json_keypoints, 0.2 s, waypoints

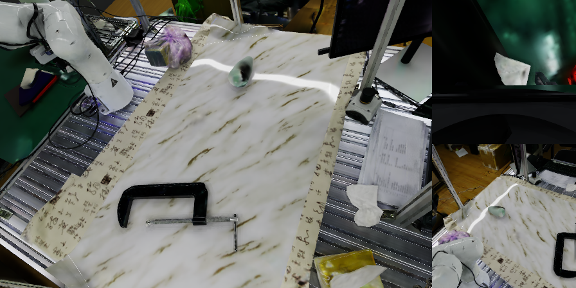R 129 462 -15, 0 -3 -100, -89 46 -1, 80. Camera -424 -864 772, 40 39 -83, 44 -88 -20
{"arm": {"points": [129.6, 466.3, 105.4, 173.7, 439.1, -13.9, 84.8, 485.3, -15.2]}}

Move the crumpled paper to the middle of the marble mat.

{"arm": {"points": [134.5, 473.7, 95.3, 179.8, 450.3, -24.6, 89.3, 496.0, -24.9]}}
